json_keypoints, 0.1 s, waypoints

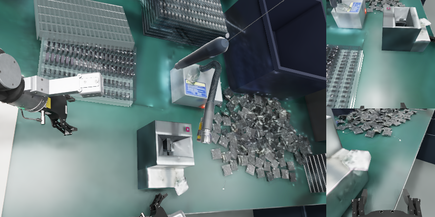R 311 -342 25, 74 -53 -42, -58 -81 0, 70. L 377 67 144, 33 -56 -76, -86 -51 0, 70. Camera 123 88 860, 48 -28 -83, 35 -81 47
{"right": {"points": [222.3, -278.5, 75.5, 336.7, -305.5, 24.8, 284.4, -378.2, 24.5]}, "left": {"points": [338.0, 133.9, 235.4, 338.6, 43.9, 144.1, 416.2, 90.1, 143.7]}}

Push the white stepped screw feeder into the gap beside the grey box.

{"right": {"points": [233.0, -272.7, 77.2, 348.0, -298.8, 26.8, 295.5, -372.4, 26.2]}, "left": {"points": [338.2, 134.8, 234.3, 338.2, 45.1, 142.7, 416.0, 91.1, 142.2]}}
